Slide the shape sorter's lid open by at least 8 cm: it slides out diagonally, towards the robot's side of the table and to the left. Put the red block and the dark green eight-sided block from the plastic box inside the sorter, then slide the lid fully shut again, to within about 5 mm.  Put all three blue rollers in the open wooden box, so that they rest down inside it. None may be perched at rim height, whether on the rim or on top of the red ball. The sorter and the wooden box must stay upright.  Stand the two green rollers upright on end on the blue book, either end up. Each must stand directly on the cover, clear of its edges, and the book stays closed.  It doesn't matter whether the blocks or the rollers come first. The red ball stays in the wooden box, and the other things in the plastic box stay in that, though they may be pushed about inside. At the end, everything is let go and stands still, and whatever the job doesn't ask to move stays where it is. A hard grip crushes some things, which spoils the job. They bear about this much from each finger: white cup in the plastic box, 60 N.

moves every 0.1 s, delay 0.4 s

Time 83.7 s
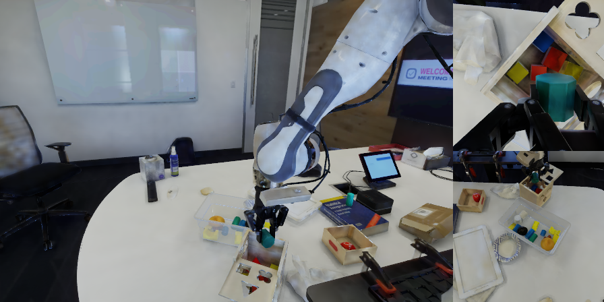C520 R535622393503599484405497468040e597470358

R498501501
R499501501
R499501501
R499501501
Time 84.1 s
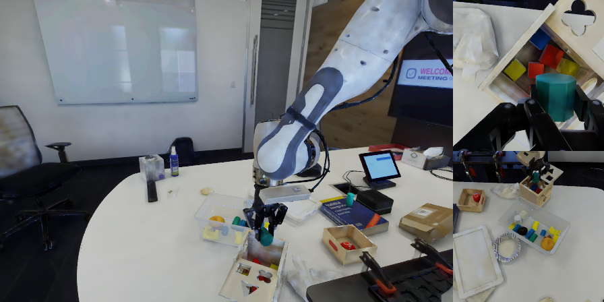C520 R534622393502599484405496468040e597470358

hold
hold
R500502500
R500502500
R500502500
R500502500
R500502500
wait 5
R500514498
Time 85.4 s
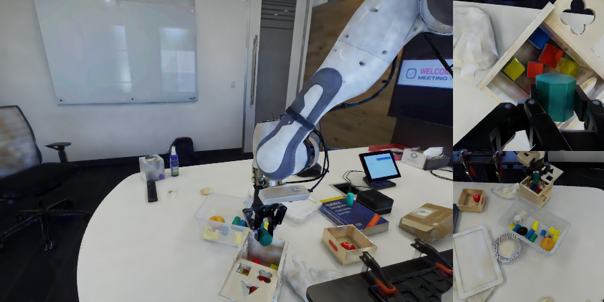C520 R534622393502599484405496468040e597470358

R499529496
R498534496
R497543495
R497544496
R496537497
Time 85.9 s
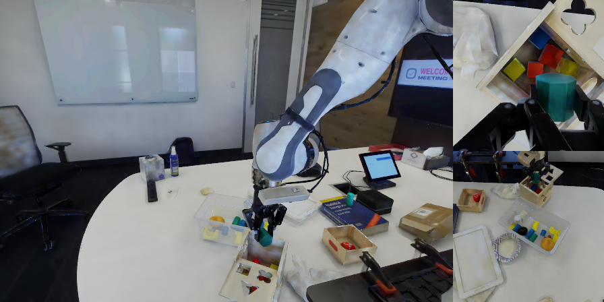C520 R535624393502599483405497468040e595472359

R496533498
R496527499
R496520500
R497517499
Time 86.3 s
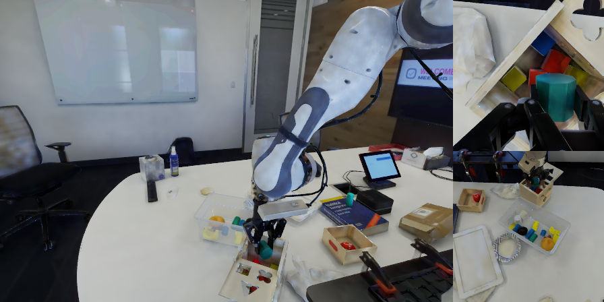C520 R535636391504598483405498467040e590477362

R497515499
R498513499
R498511499
R499511500
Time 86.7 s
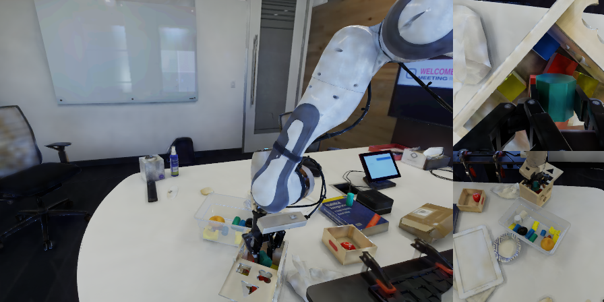C520 R535643390504598483405498467040e586482364

R499510500
R499510499
R498509499
R498506500
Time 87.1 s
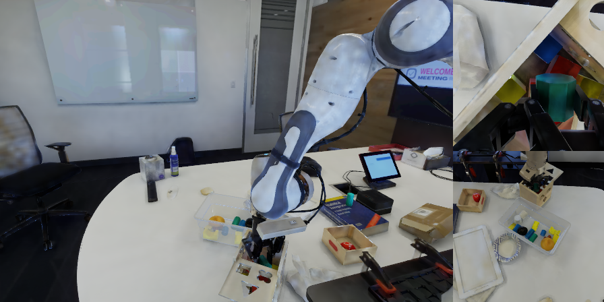C520 R535646389504598483405498467040e584485365

R497504500
R498502501
R498500501
R498500501
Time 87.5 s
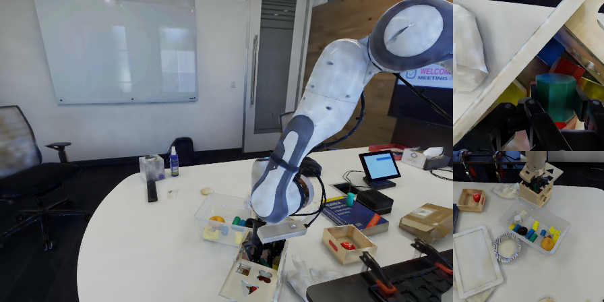C520 R535649389504598483405498467040e583486366

R498500501
hold
hold
hold
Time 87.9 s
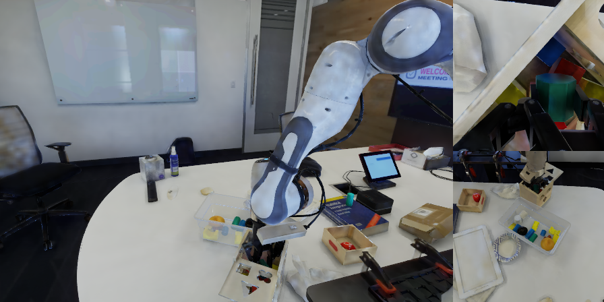C520 R535649389503599483405498467040e583487366

hold
R502500499
R502499499
R502499499
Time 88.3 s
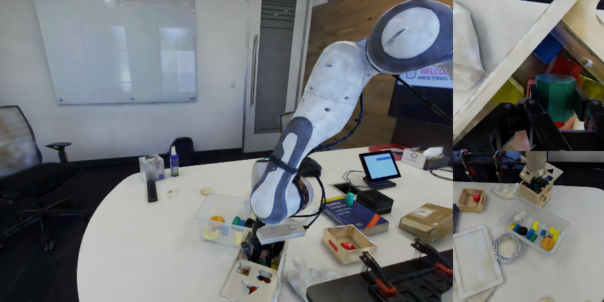C520 R534649389502599484405497468040e583487366

R502499499
R502499499
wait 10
R500498500500500500514
R500499500500500500507
R500499500500500500507
hold
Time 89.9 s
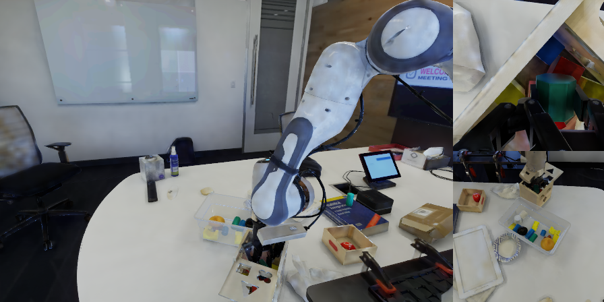C520 R535649389502599484405497468040e583487367

hold
hold
hold
hold
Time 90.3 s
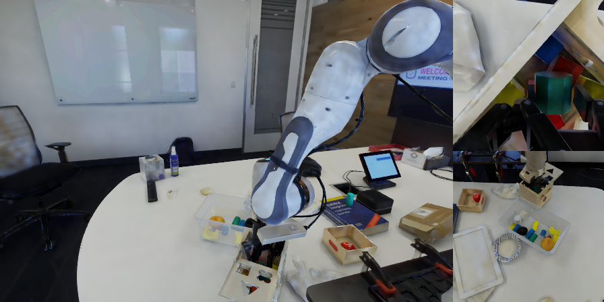C520 R535649389502599484405496468046e583486366

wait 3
R502492500
R503484501
R503461504
R503440507
R499433498500504499500
R496433487502508498500
R492453470503513497460
R490472458504516496460
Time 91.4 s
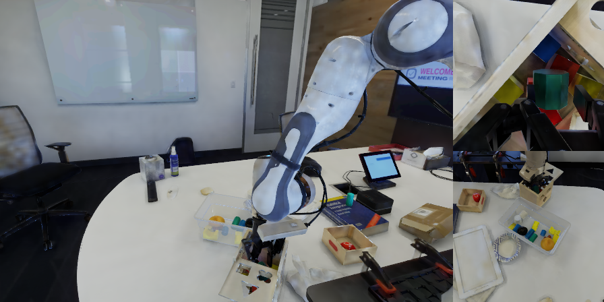C520 R534643390501599484405495468046e586482364

R489487453505518496460
R493496468504514496466
R491498472505514497476
R488498474505516497485
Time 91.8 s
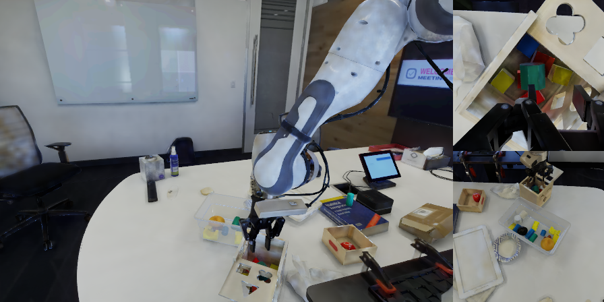C520 R530626384498599485403495477034e593472356

R485496469506518498495
R487496477505514498500
R486496474506514499500
R485496473506516498500
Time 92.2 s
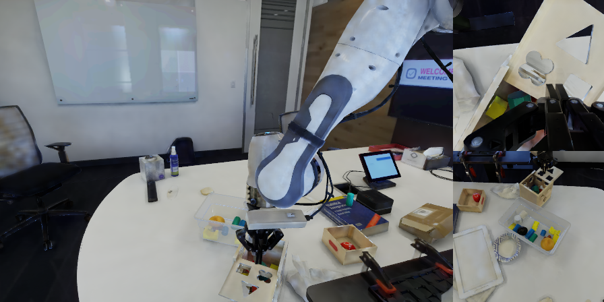C520 R527625372500599487400498490001e592470348

R483496468507518498500
R481500463507519498500
R479504461507519499500
R478507462507519499500
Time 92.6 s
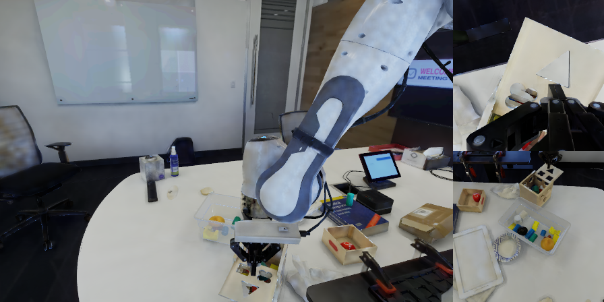C520 R522624362499599490400500505001e591470342

R479520470506518499500
R480533477506517499500
R481537487506514499500
R489535510505510499500
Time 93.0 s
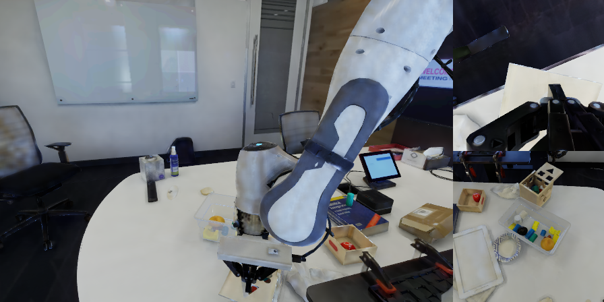C520 R518624348499600494402501522001e589470334

R496530529504506499500
R497521532503504500500
R501513539502503500500
R503507542
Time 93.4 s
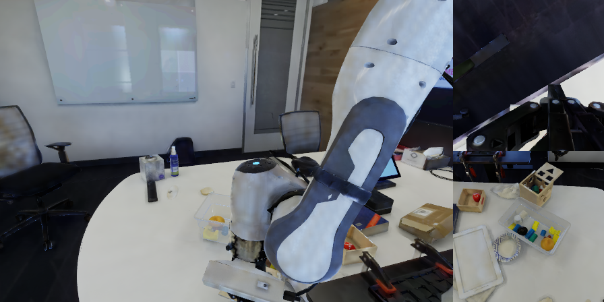C520 R517631340500600497406501534001e585474329

R502505533
R506504538
R509504538
R508504533
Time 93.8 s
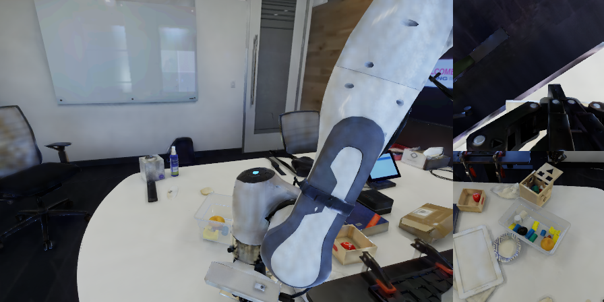C520 R519635349501600499407501538001e582476331

R509504532
R508503528
R507502526
R506502523
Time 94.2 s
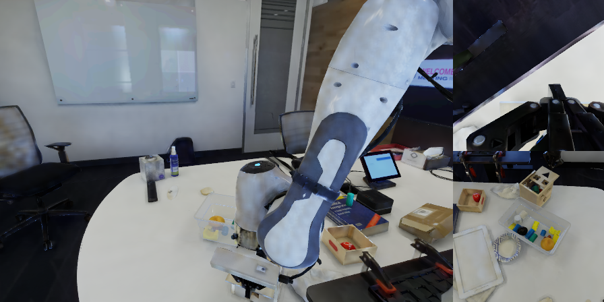C520 R521635359501600499408501538001e582477336

R505502520
R504501517
R503501514
R502501513
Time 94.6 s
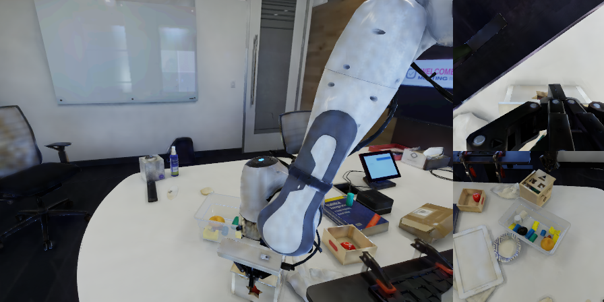C520 R524635366501600499408501538001e582477339

R502501513
R503501514
R502501512
R501501509
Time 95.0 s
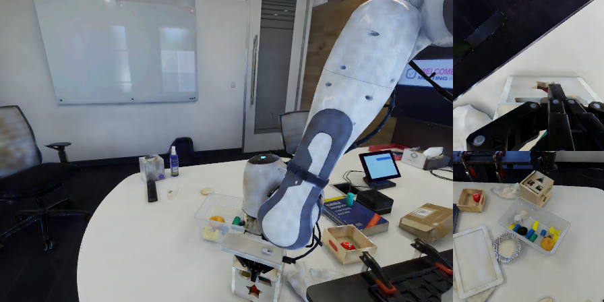C520 R525635369501600499408501538001e583477341

R500501507
R499501505
R499501504
R499501504
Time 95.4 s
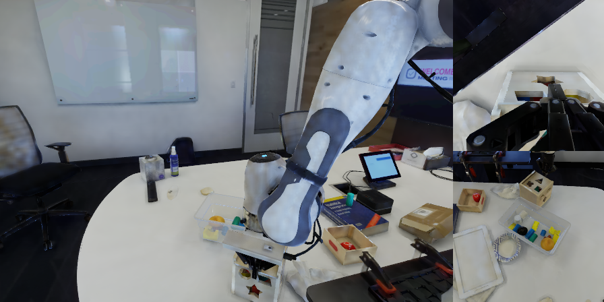C520 R526636372501600499408501538001e583477342

R499501503
R500501502
hold
hold
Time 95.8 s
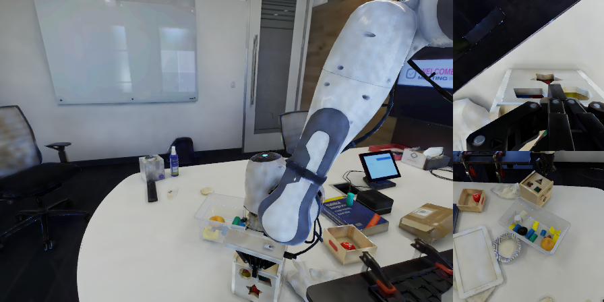C520 R526635372500600499407500538001e583476342

hold
R498485498
R497470495
R493457512501498501500
R492448526501496502500
R493454537501495502500
R494464542500494501500
R493474542500493501500
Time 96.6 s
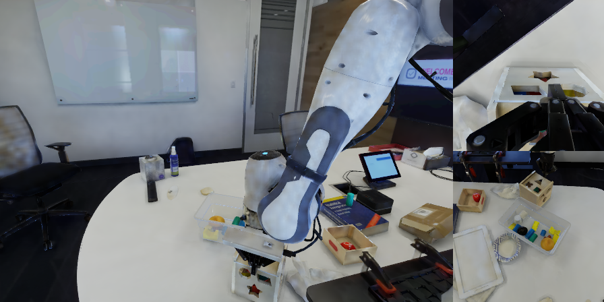C520 R524632374499600501407499537001e585475342

R494485529500494500500
R492493529500494500500
R490498531500494500500
R487501538500493500500
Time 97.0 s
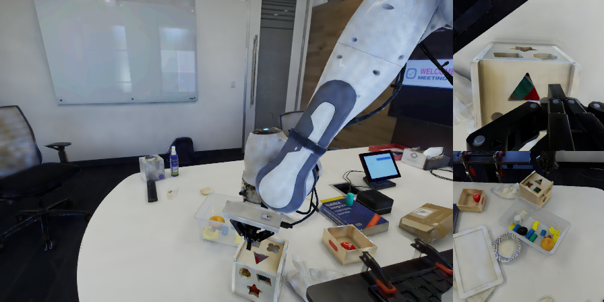C520 R522621387495600503406494533001e590471344

R488503529499495499500
R486507530499495500500
R484510531499494500500
R482513536499493501500
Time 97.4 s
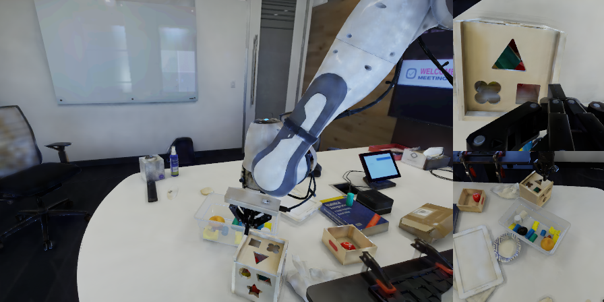C520 R521618398492600505404491528001e591471348

R484511528499495501500
R483514530499495501540
R481515531499495502540
R479517536499494503540
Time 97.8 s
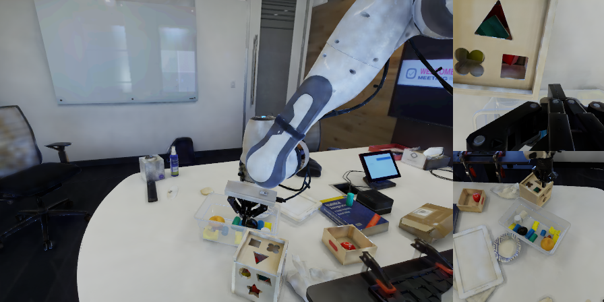C520 R519619409491599506403490523001e589474353

R482515528499495502532
R482519529499496502523
R481523530499497502514
R478527533499497502505
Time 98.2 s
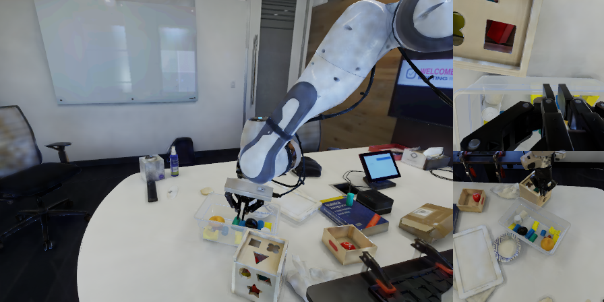C520 R517622420489599507402488518021e586479359

R481523526499498501500
R481527526
R481531525
R480533526497499501500
